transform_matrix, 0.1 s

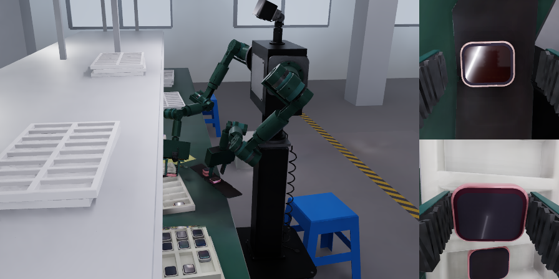R 432 -84 67, 16 34 -93, 96 18 22, 50. L 204 -91 53, 15 -31 -94, -90 -43 0, 63. Camera 435 1775 920, -10 -93 -34, -99 10 0
right matrix: -0.239 0.959 0.155 0.432 0.925 0.176 0.338 -0.084 0.297 0.224 -0.928 0.067; gripper: 0.050
left matrix: 0.403 -0.904 0.146 0.204 -0.850 -0.429 -0.307 -0.091 0.340 -0.001 -0.940 0.053; gripper: 0.063

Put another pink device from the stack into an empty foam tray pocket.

right matrix: -0.233 0.960 0.155 0.434 0.926 0.171 0.336 -0.085 0.296 0.222 -0.929 0.063; gripper: 0.039
left matrix: 0.409 -0.900 0.150 0.206 -0.847 -0.436 -0.306 -0.091 0.341 -0.002 -0.940 0.053; gripper: 0.070
